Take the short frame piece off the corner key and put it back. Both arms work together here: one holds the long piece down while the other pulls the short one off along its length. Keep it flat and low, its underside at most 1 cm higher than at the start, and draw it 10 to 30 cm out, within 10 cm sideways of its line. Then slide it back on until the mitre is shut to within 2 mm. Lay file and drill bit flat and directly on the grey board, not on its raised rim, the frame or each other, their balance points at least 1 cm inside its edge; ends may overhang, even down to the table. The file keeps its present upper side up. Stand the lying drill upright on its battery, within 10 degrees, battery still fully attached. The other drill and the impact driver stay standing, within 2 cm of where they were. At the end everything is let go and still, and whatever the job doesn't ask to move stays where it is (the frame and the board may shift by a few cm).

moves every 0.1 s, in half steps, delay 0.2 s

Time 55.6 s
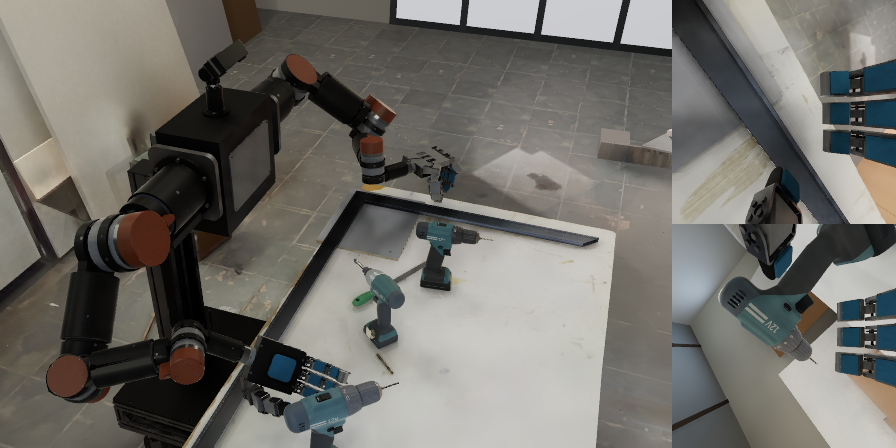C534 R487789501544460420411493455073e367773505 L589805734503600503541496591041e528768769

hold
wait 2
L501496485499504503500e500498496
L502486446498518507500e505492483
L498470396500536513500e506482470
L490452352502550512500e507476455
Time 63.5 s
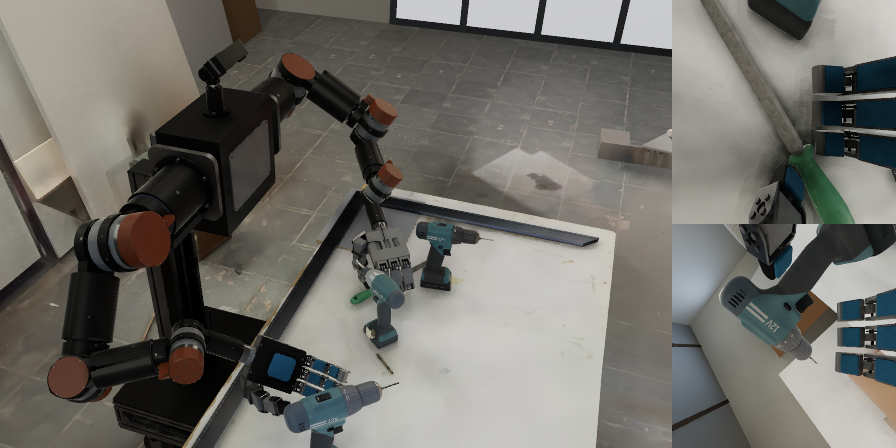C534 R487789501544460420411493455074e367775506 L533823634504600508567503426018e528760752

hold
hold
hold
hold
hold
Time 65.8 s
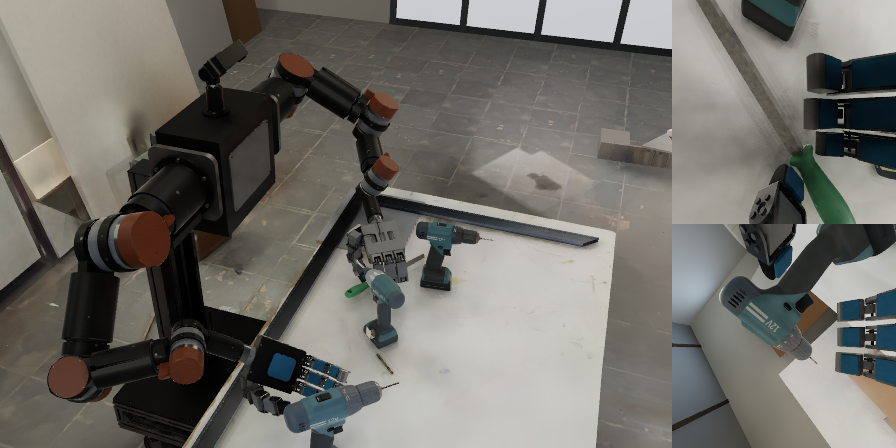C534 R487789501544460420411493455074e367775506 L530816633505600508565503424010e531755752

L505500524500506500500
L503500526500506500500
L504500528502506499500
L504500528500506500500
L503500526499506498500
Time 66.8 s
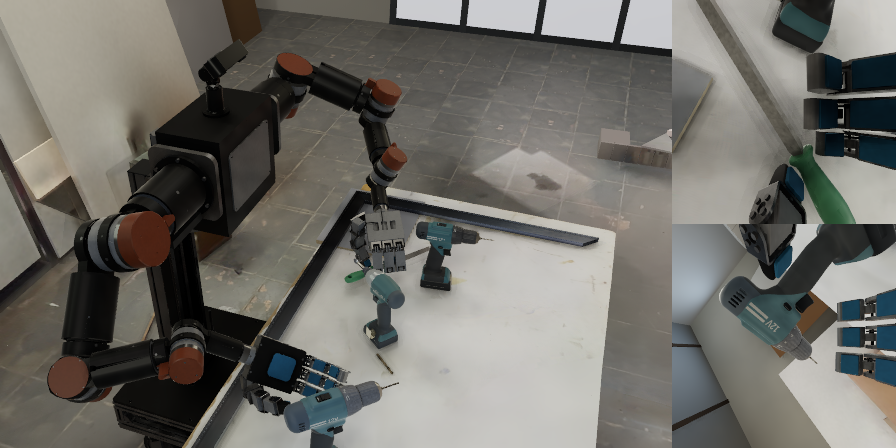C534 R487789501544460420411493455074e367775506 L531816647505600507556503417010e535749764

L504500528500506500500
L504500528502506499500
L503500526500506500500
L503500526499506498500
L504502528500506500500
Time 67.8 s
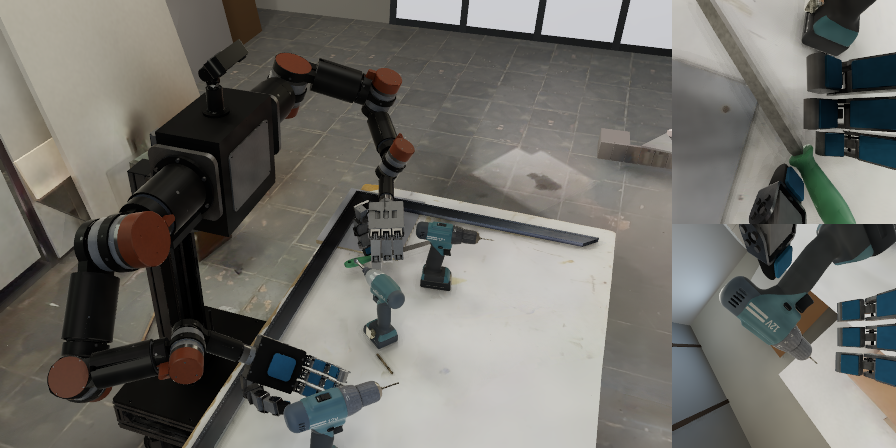C534 R487789501544460420411493455074e367775506 L532816662506600506546503411010e537744775

L501500527e497510531
L500502528e495512534
L501500525
L499500522
L499500520
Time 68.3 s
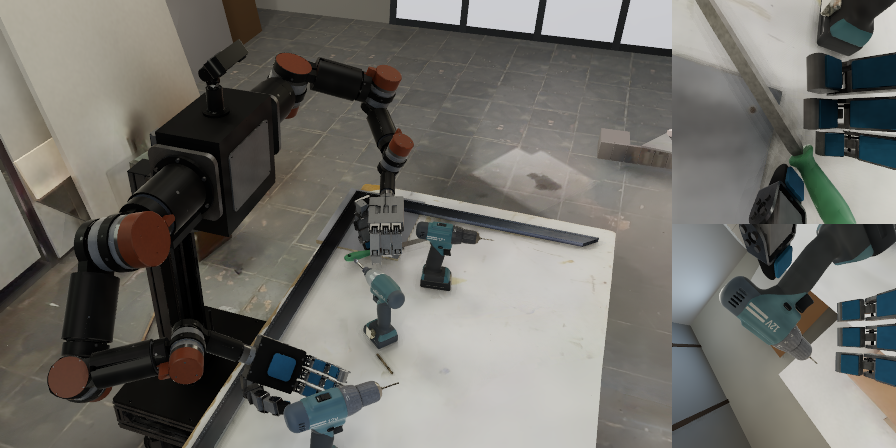C534 R487789501544460420411493455074e367775506 L532816670506600506544503410010e537744782

L499500520
L500500511
L499502509500498500500
L498504511e494514519
L500506513e494516519
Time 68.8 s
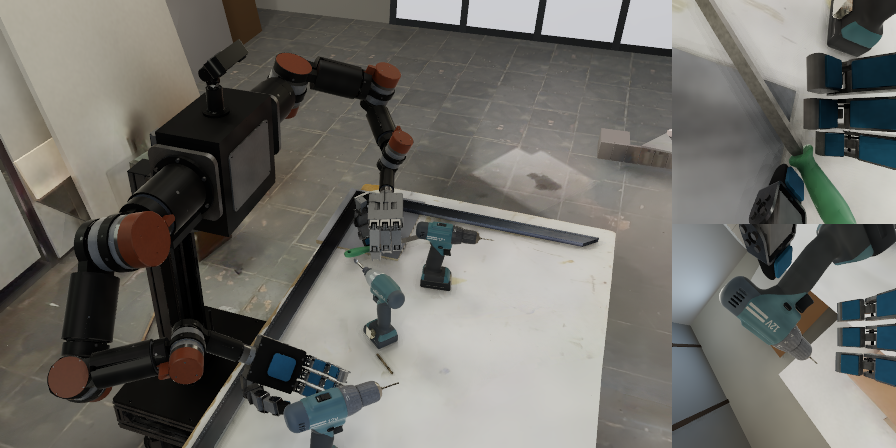C534 R487789501544460420411493455074e367775506 L532816674506600506544503410010e537744786

L500504511
L499504509
L499504509
L499502509500498500500
L500502506
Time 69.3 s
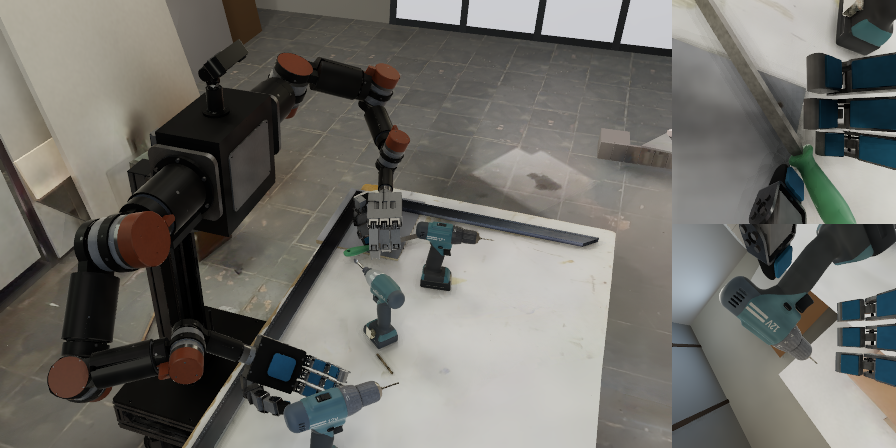C534 R487789501544460420411493455074e367775506 L532817677506600506545503411010e535746789

L500504504
L500504504
L500504504
L499504503
L499504503
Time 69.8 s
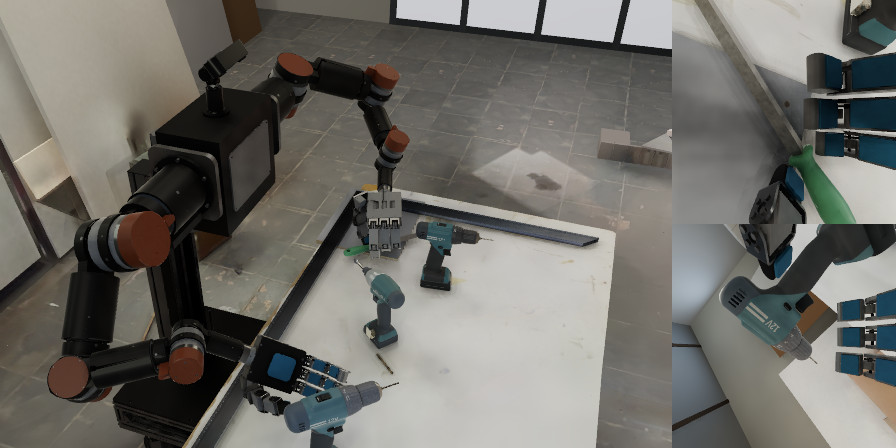C534 R487789501544460420411493455074e367775506 L532818679506600506545503411010e535747791

L501504502e495514508
L501504502e495516508
L501504504
L500502504
L499502503
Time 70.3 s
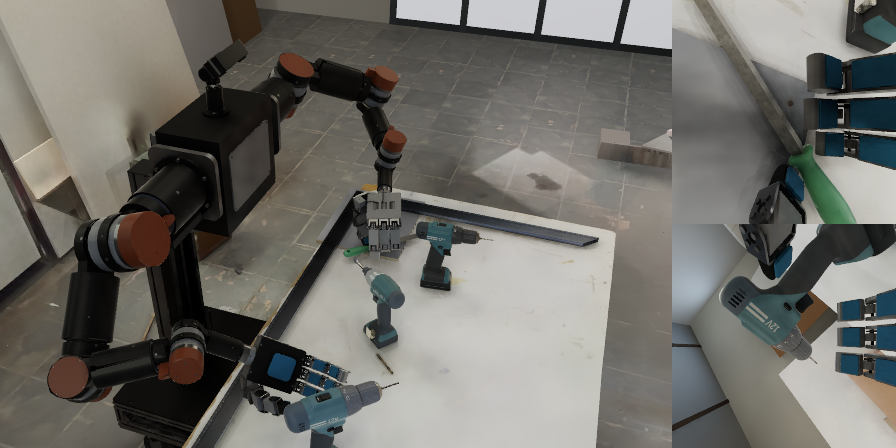C534 R487789501544460420411493455074e367775506 L532820679506600506545503411010e534750793

L499504503
L501504502
L501504502
hold
hold
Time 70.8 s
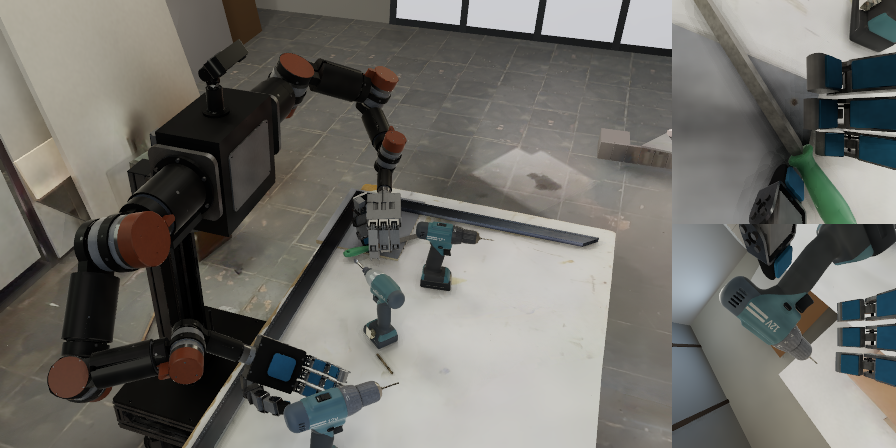C534 R487789501544460420411493455074e367775506 L532820680506600506545503411010e534750793

hold
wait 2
L500498500500500500519
L500498500500500500519
L500496500500500500517
L500492500500500500511
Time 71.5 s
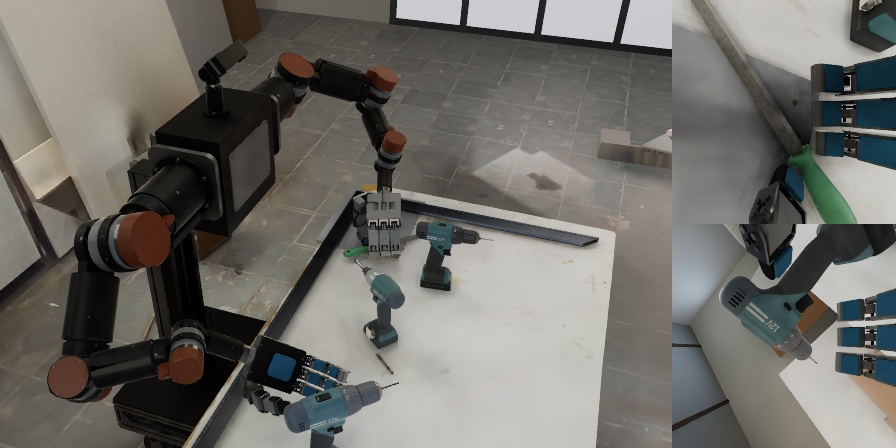C534 R487789501544460420411493455074e367775506 L532820680506600506545503411021e534750793

L500460500500500500529
L500428500500500500525
L503432501501500497529
L503448501501500497520
L500472500499500498509
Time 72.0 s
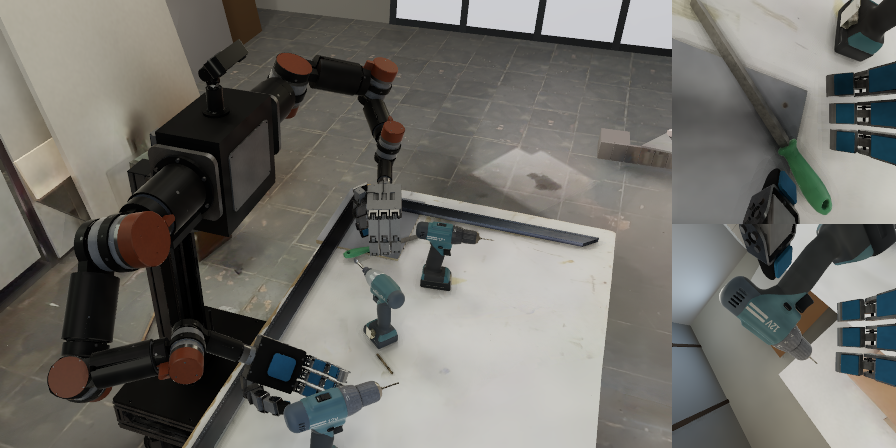C534 R487789501544460420411493455074e367775506 L531811680506600506546503411061e535743794

L500492500
hold
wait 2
R501502502e501502502
R503506508504500500500e503504501
R506512517511498500500e507504502
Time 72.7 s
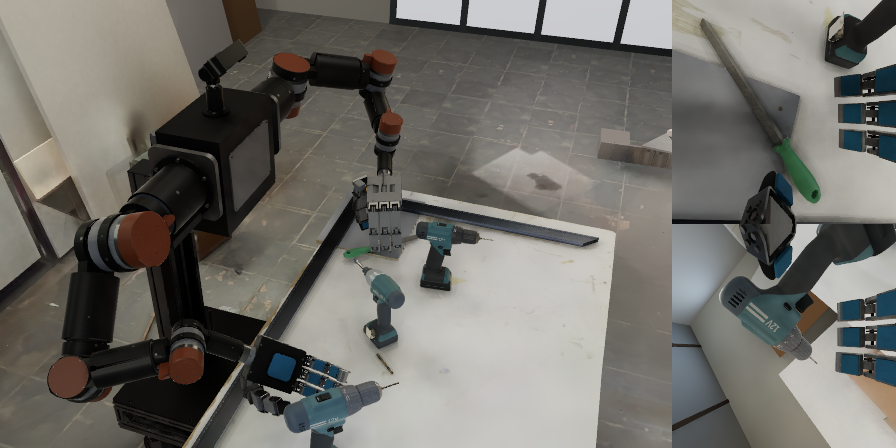C534 R487789501544460420411493455074e367775506 L532806680507600506546503411074e536737795

R509516524515496501500e509504501
R511522530520496503500e513504500
R515526535523496504500e517506500
R518526542527496503500e520508501
R518528549531496503500e520508501
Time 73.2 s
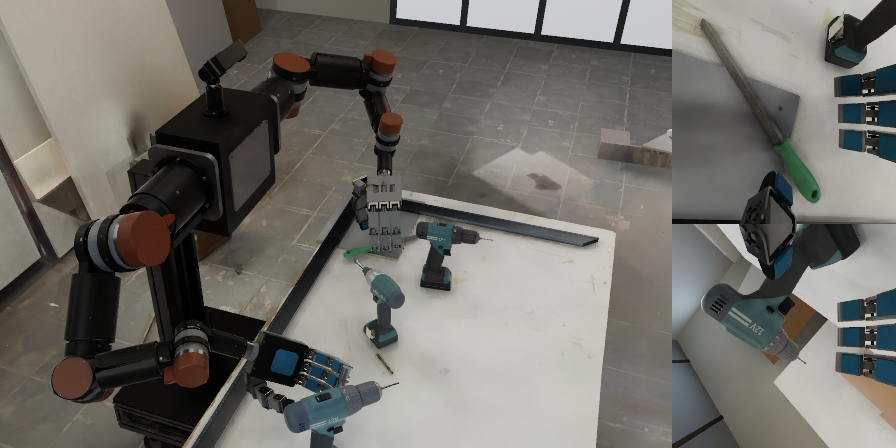C534 R489793507547472416412498452074e369776506 L532806680507600506546503411074e536737795

R519528551536496504500e522506501
R522526554538496505500e524506502
R523526556539496507500e527508503
R523522558541498506500e529508502
R523520558543500508500e529506502
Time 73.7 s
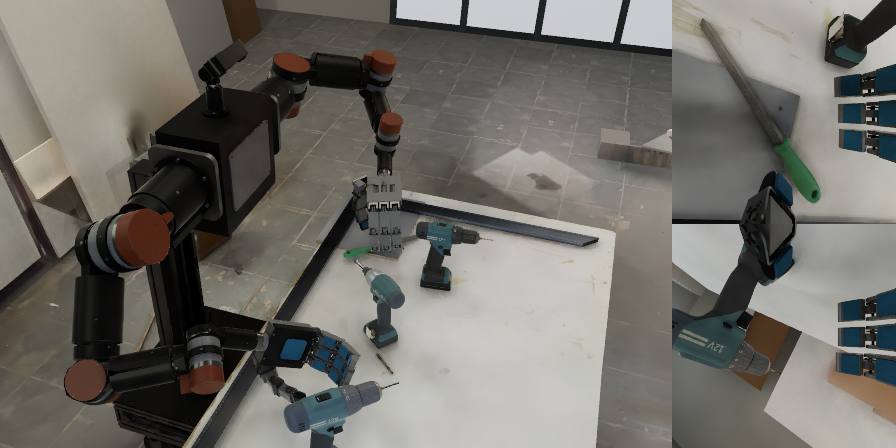C534 R494801521550503414414511450075e375778506 L532806680507600506546503411074e536737795

R523518558545500507500e530506502
R524514555546502509500e531506503
R526514552545504511500e536504504
R529508549545504511500e536504504
R527508545545506513500e536502504
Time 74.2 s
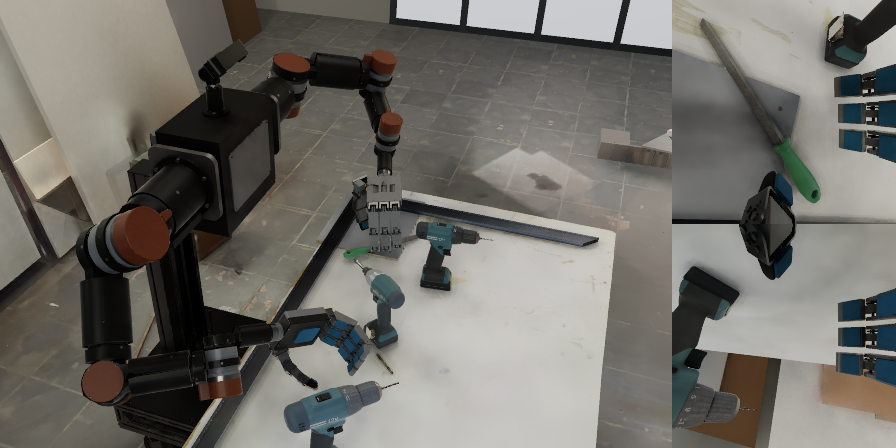C534 R500806535548539422412523458075e382779507 L532806680507600506546503411074e536737795

R530508540543508514500e536502504
R530508536543508514500e534500505
R531506531542510515500e534500505
R529508526540512515500e534498505
R530508523538512516500e534498505
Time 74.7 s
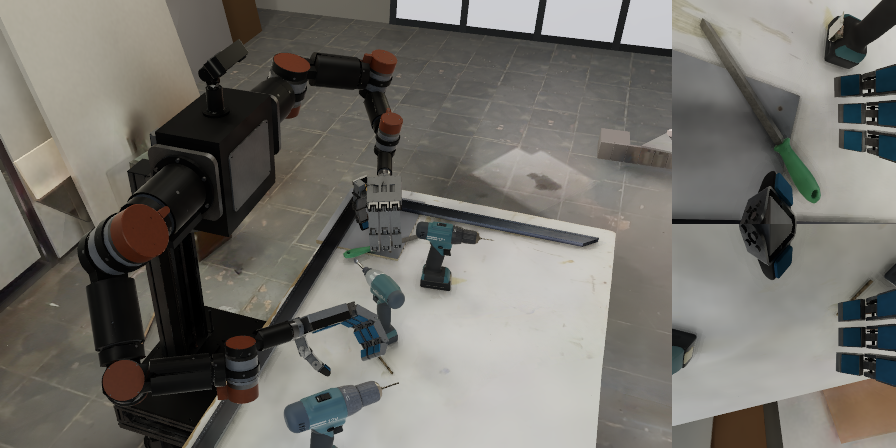C534 R508808548535577446406526477075e393780508 L532806680507600506546503411074e536737795

R528510519536512517500e534498505
R531508514531512516500e534496505
R528510513530512517500e532496505
R527510509527514516500e530496506
R524510508527512516500e527496505
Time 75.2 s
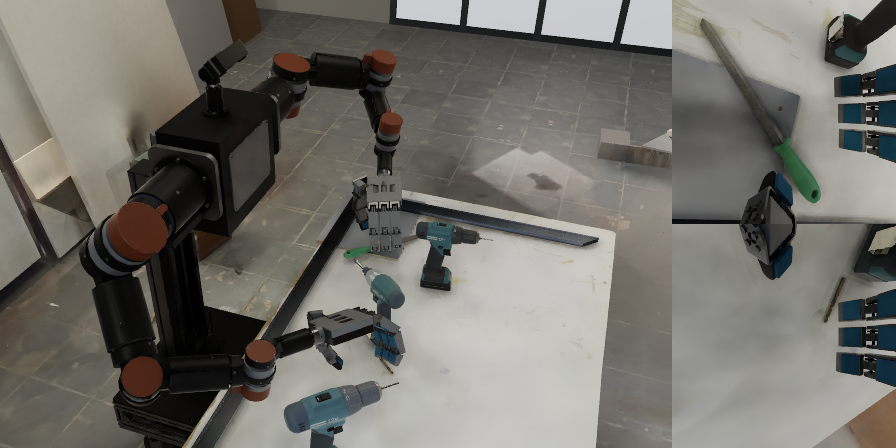C534 R516811553516595473401515496075e401779509 L532806680507600506546503411074e536737795

R524510506524510514500e525494506
R520510503520512514500e523494504
R518508502517510513500e520496503
R516508503516508509500e518496504
R513508501512508509500e514496503
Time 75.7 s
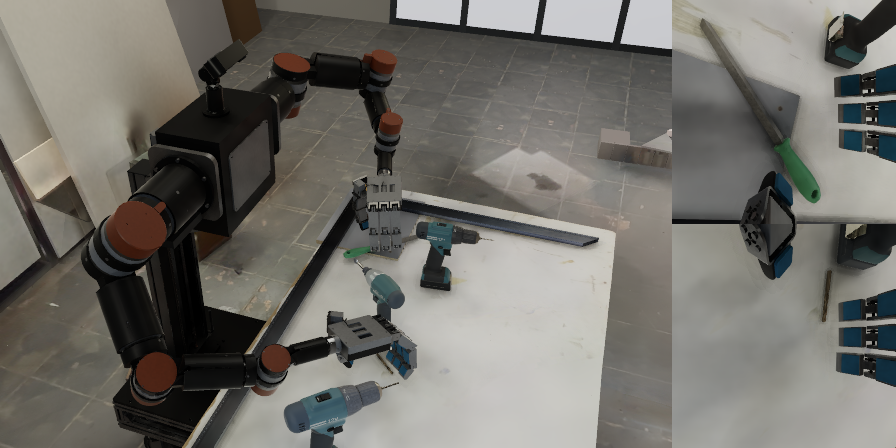C534 R522813554501600493400502509075e408778510 L532806680507600506546503411074e536737795

R510506503510506509500e511496502
R509504501506504504500e510498503
R504502500e504500500
Re503500501
hold
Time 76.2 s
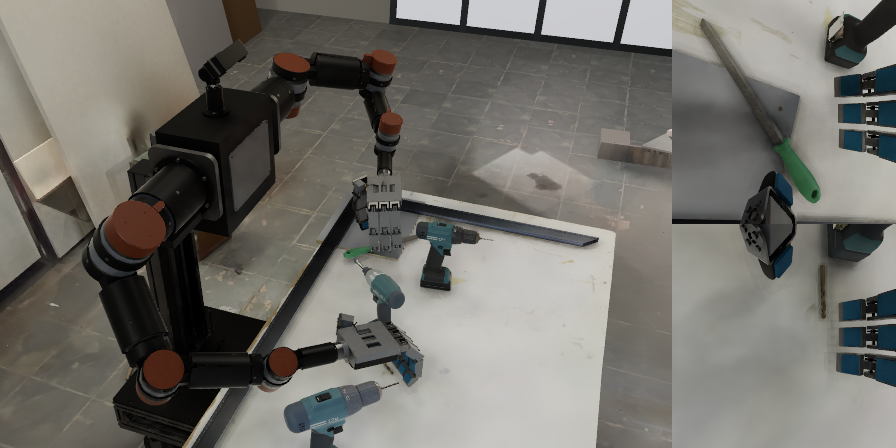C534 R525815554493600505402493516075e411777511 L532806680507600506546503411074e536737795

hold
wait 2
R497510533e501516515
R491524586e501544542
R488522596e499546549
R493508550e501522525
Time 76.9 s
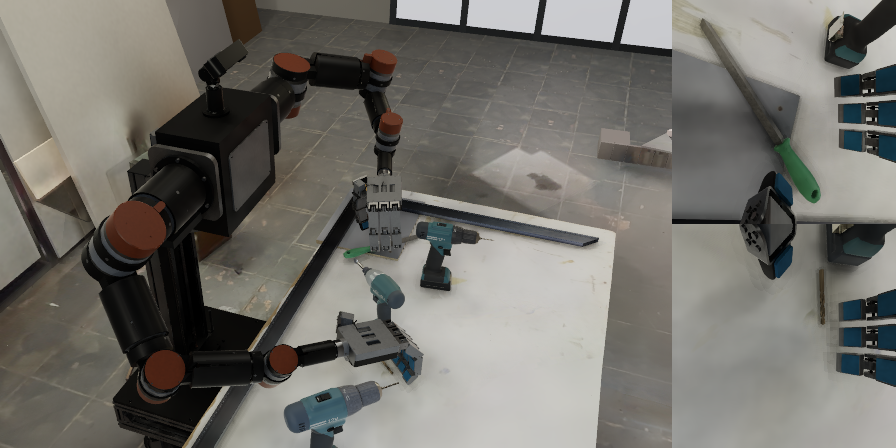C534 R525817560493600504402493516075e411779513 L532806680507600506546503411074e536737795

R499502509
hold
hold
hold
hold
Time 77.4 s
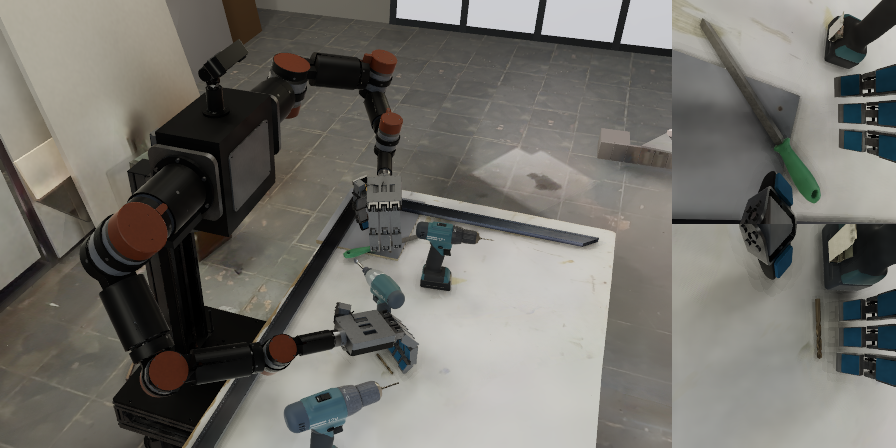C534 R524819568493600505402493516075e411784519 L532806680507600506546503411074e536737795

R500502500
R500504500
R500504500
R500506500
R500506500
R500504500
R500502500
R500504500
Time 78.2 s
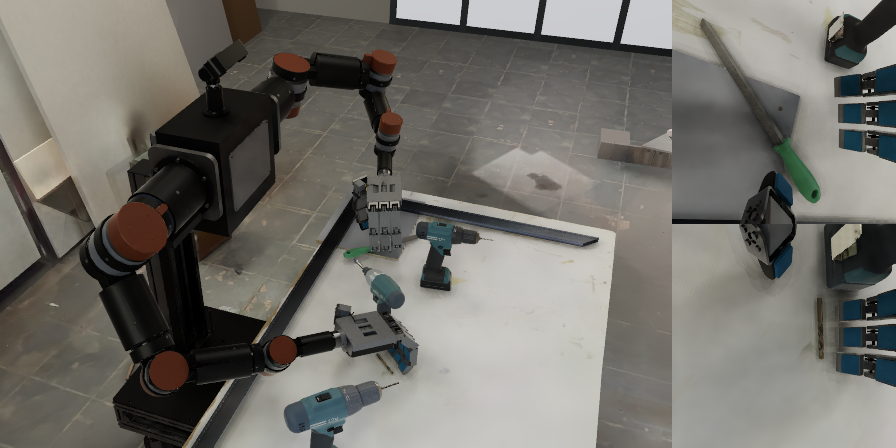C534 R524820568493600505402493516075e411785519 L532806680507600506546503411074e536737795

R500506500
R498506501
R500500500
hold
hold
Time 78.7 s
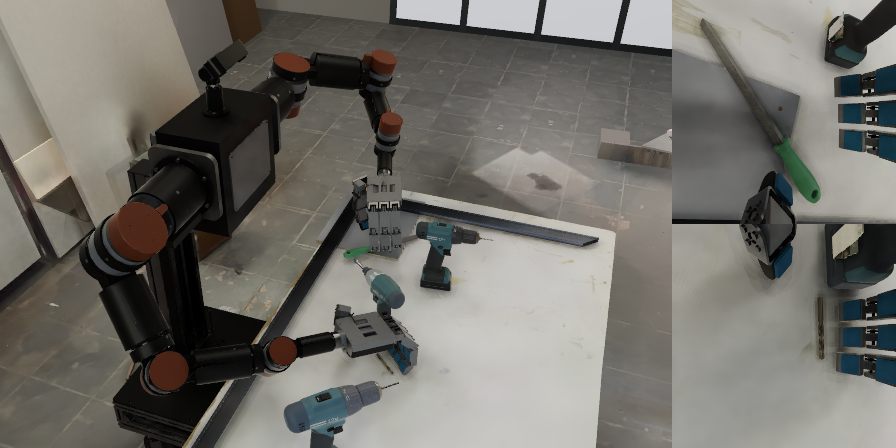C534 R524820568494600505401493516075e411785520 L532806680507600506546503411074e536737795

R500498500
R499496498
hold
hold
hold
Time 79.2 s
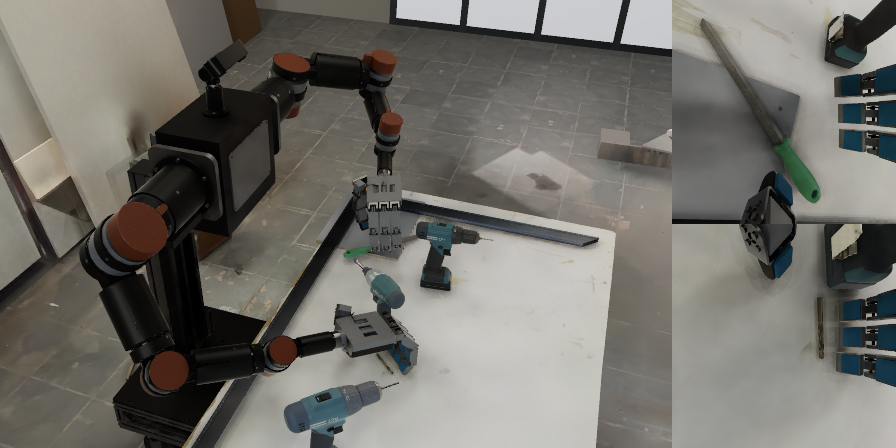C534 R524820568493600505402493516075e411785519 L532806680507600506546503411074e536737795

hold
R499500503
hold
R488500496
R478500491
R479502489
R478502493500512500500
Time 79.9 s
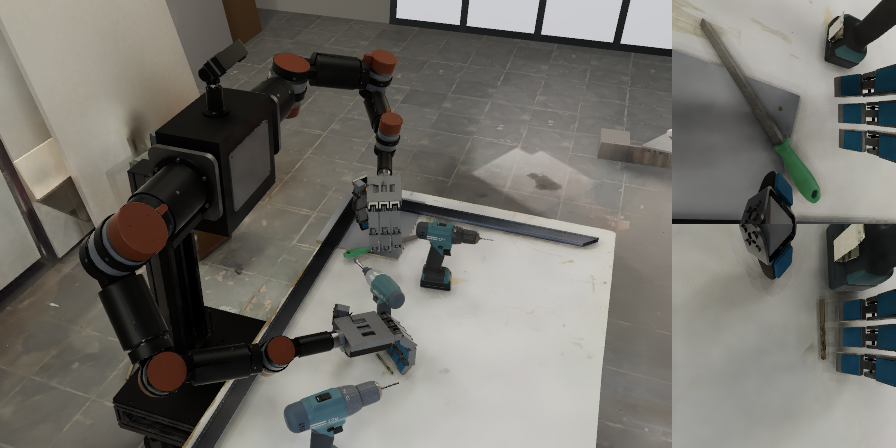C534 R522820568493600505401493516075e409786520 L532806680507600506546503411074e536737795

R475500494500526500500
R470500500502530499500
R471502502502528499500
R472502506502528499500
R472500506502528499500
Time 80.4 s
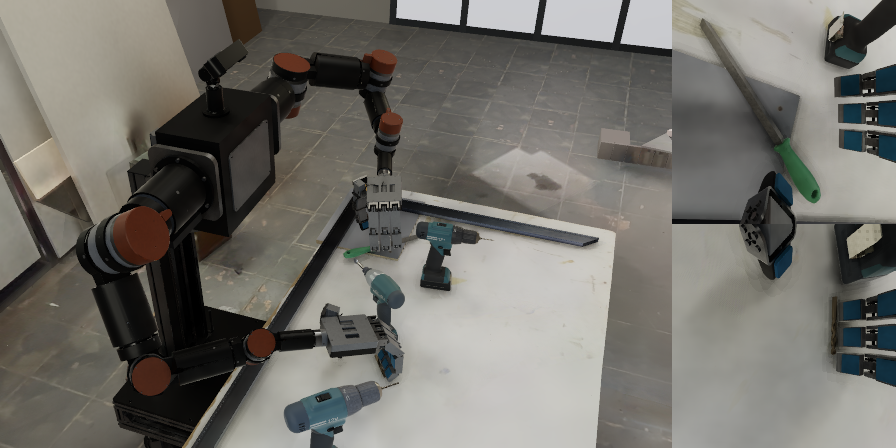C534 R516820566495600505406494533075e398794528 L532806680507600506546503411074e536737795

R473500508503528501500
R473500508503530501500
R474500510502530499500
R474502512502528499500
R473502512503528501500
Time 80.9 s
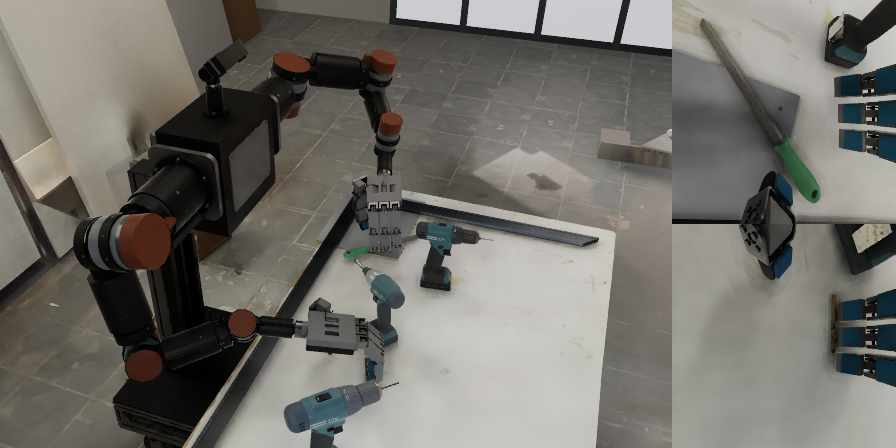C534 R509820566497600506419494558075e388804550 L532806680507600506546503411074e536737795

R473500512503530501500
R476500515502530499500
R478502515502528499500e482492545
R486502509501516502500e495500487
R488502507498514501500
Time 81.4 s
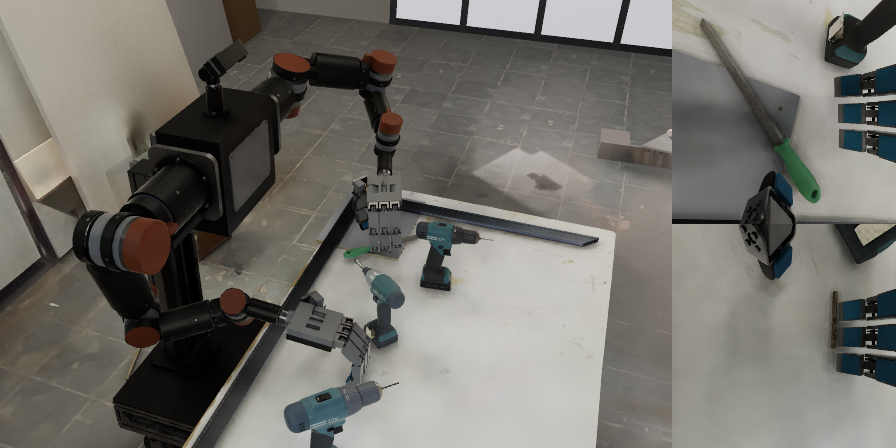C534 R502819569499600508438493578075e382804576 L532806680507600506546503411074e536737795

R484500510499522498500
R484502510500518500500e501498502
R487500511501514502500e510502486
R489498510498516501500
R489500510500516500500
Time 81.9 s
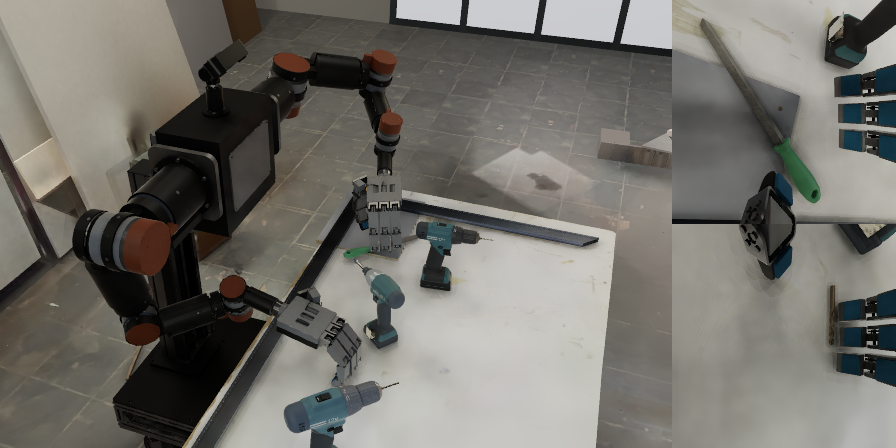C534 R499820572501600509452493587076e381804578 L532806680507600506546503411074e536737795

R490502508500510500500e511502490
R492500507500510500500e518504479
R494498507500512500500
R495498508500512500500
R495500508500510500500e521500492
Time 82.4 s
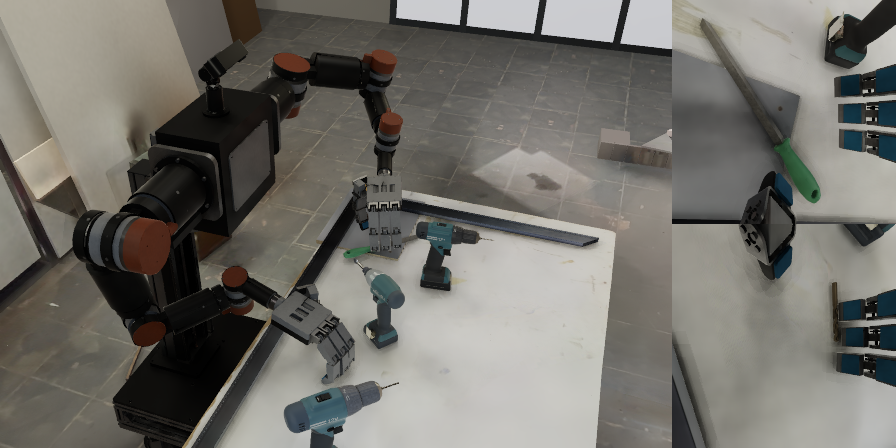C534 R496820574501600508463493593077e384804577 L532806680507600506546503411074e536737795

R495500508500510500500e523502481
R495500504498506501500
R495500504
R495498504
R495498504e513504472
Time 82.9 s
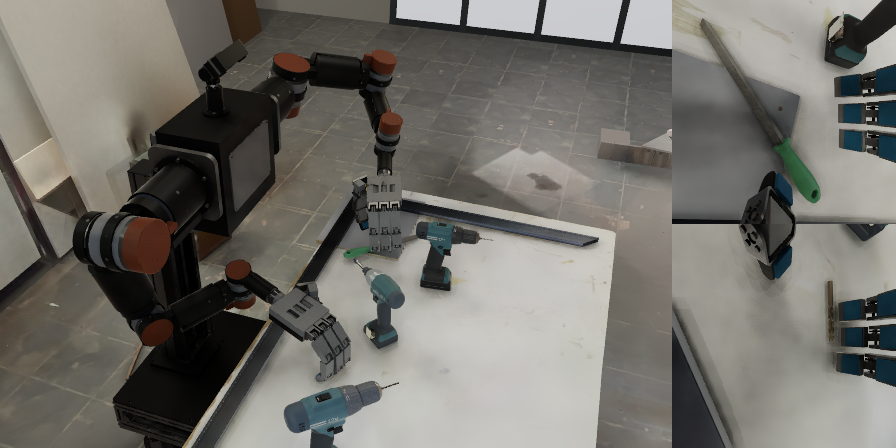C534 R495820575502600508471493595076e388804577 L532806680507600506546503411074e536737795

R495500504e519504465
R497500503
R497500503
R496500501
R496500501e511502479
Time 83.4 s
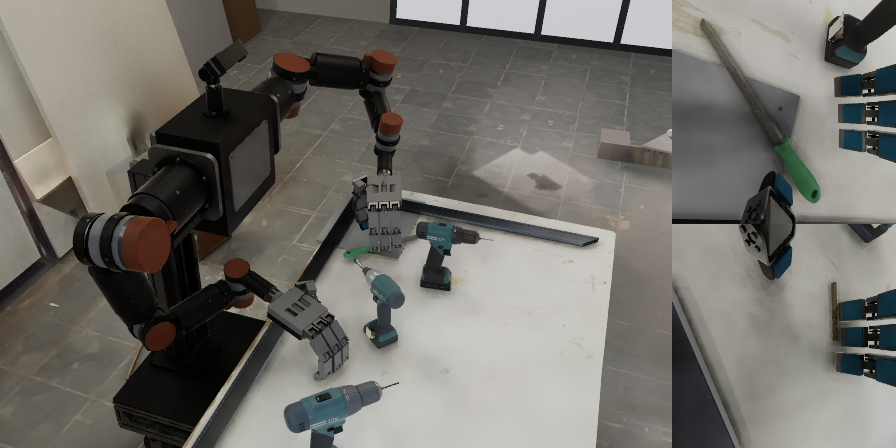C534 R494820576502600508471493595076e390804573 L532806680507600506546503411074e536737795

R495500504e514502476
R497498503
R496498501
R496500501
R495500504e509500484
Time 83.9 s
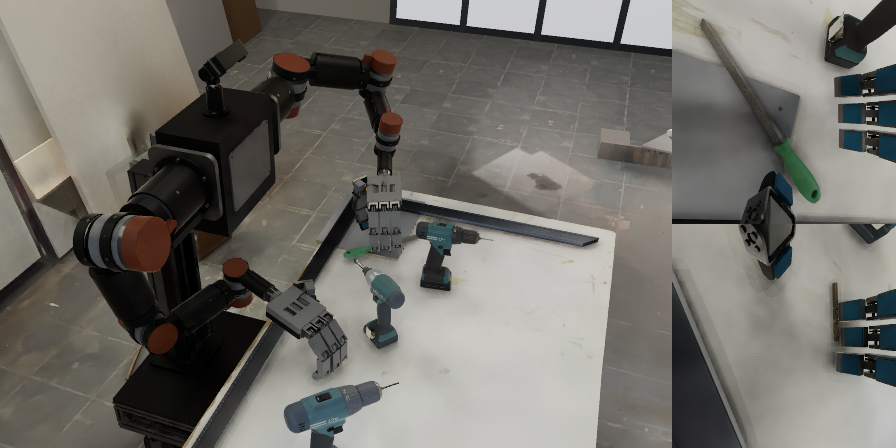C534 R493820577502600508471493595076e392804570 L532806680507600506546503411074e536737795

R495500504e512500481
hold
hold
hold
hold
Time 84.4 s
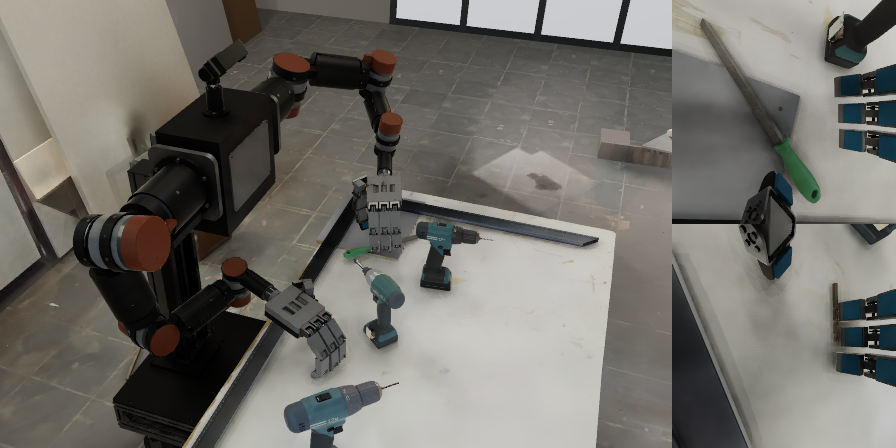C534 R492820578502600508471493595076e393804568 L532806680507600506546503411074e536737795

R501494497
R503488497
R505468496
R505450496
R504468499e524498491
R503492501e514498486
hold
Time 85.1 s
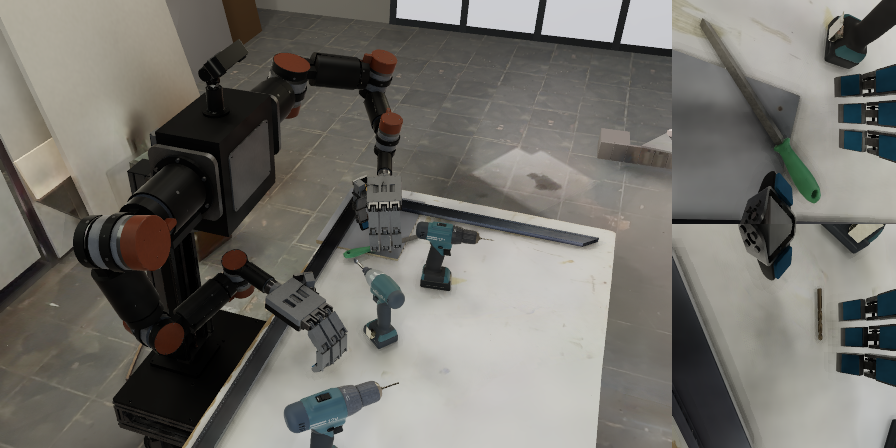C534 R493813577501600507471493595076e396804570 L532806680507600506546503411074e536737795

hold
hold
R502496493499484498500
R504492488499468496500
R503492484497466497500
R502492482497466497500
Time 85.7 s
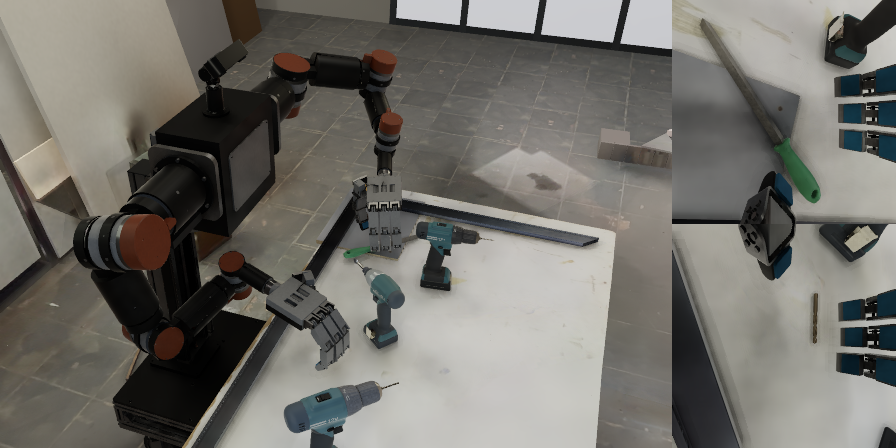C534 R494812577502600508462494592076e396804563 L532806680507600506546503411074e536737795

R504490482497466497500
R504490482497466499500
R504490482497466499500e467480427
R504490482497466497500e464476430
R504492482497466497500
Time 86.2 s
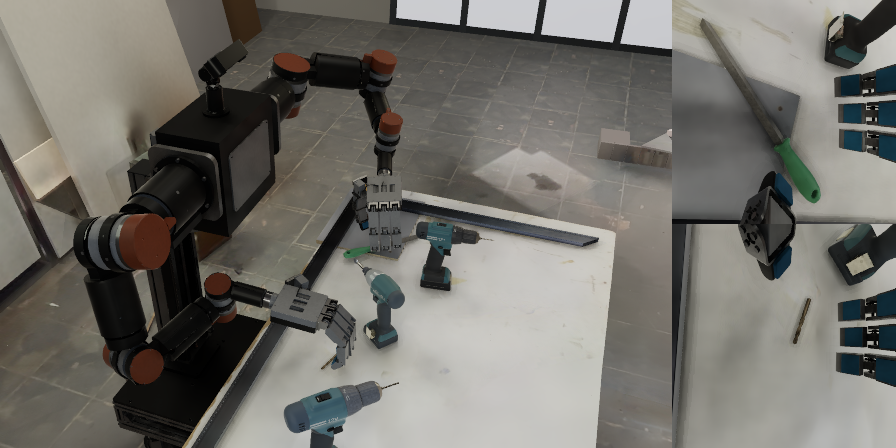C534 R495809573502600507433496574076e388801540 L532806680507600506546503411074e536737795

R505492479497466497500
R505490479497466497500
R505490479497466497500
R505492479497466497500
R505492479495466498500
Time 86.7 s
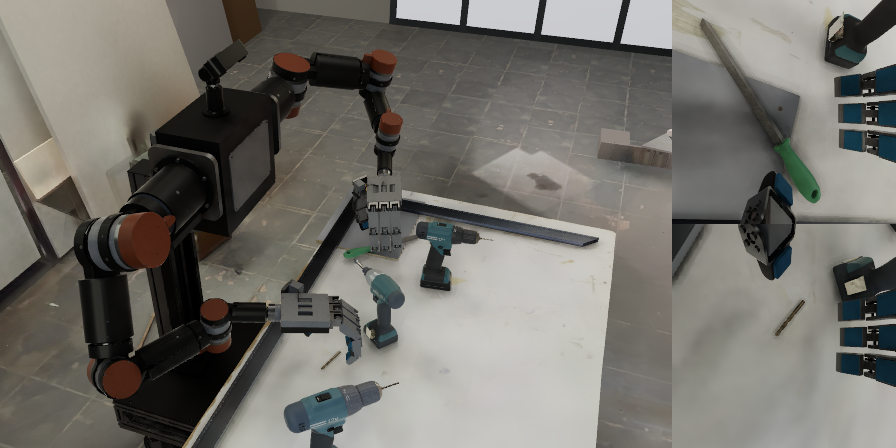C534 R496806570503600506412500548076e382792522 L532806680507600506546503411074e536737795

R506490481495466498500
R508488480497466497500
R508490480499466496500
R508490482499466496500
R507488485499466496500
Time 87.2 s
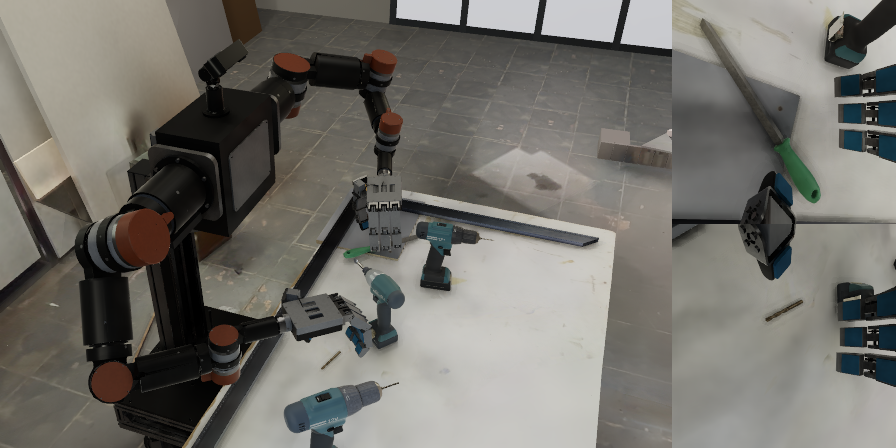C534 R497804566504600505401503515076e384785512 L532806680507600506546503411074e536737795

R507488485497466497500
R509488484497466497500
R509488484497466497500
R507492489499482498500
R505498496
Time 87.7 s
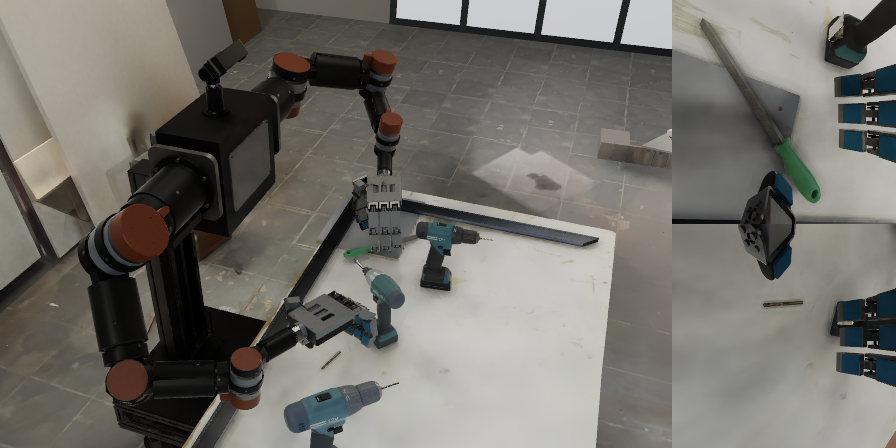C534 R498802563505600504401506485076e394781509 L532806680507600506546503411074e536737795

hold
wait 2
R499502503500498500500e502498499
R497510514499492503500e511492496
R494518525499484503500e521486494
R492524531499480503500e530482495
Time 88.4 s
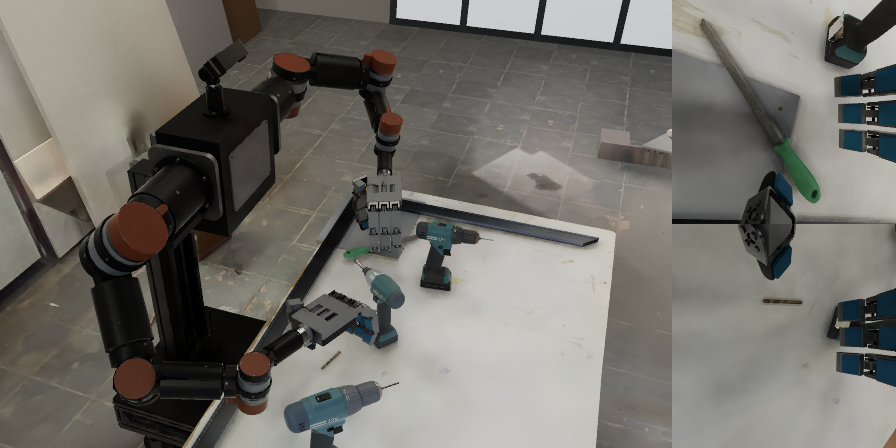C534 R498801562506600504403507476076e398779508 L532806680507600506546503411074e536737795

R491530529499478503500e536476493
R495532521501478502500e540472494
R499532513501480502500e543470495
R505530502500484500500e541470496
R509528490499490498500e537470495
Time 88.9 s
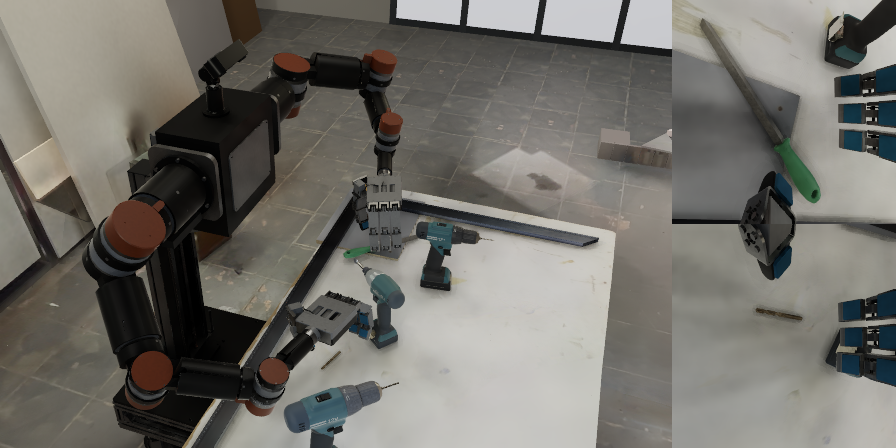C534 R497809569503600505410505457076e407773506 L532806680507600506546503411074e536737795

R513522483497494497500e530472495
R514518480497496497500e527476499
R512512481e521482499
R508506486e510490498
R502502495e504496499
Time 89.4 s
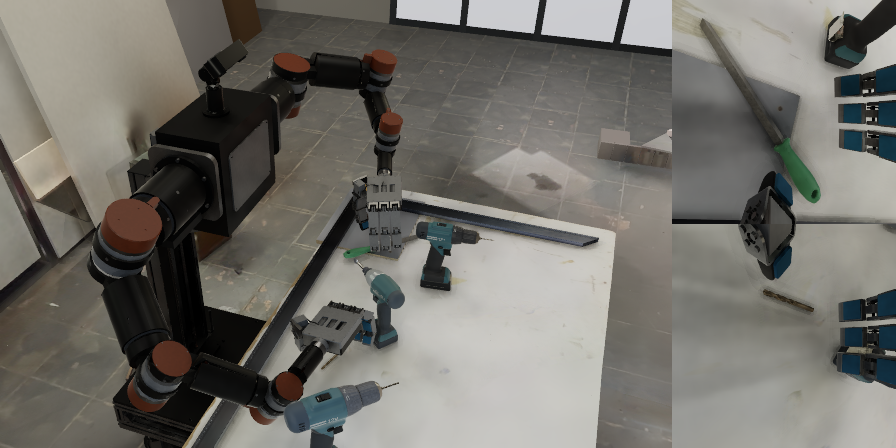C534 R499814566505600504413507450077e416766506 L532806680507600506546503411074e536737795

hold
hold
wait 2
R499506498499500498500e496504501
R495518498499502498500e492510503
R493522498e492510501
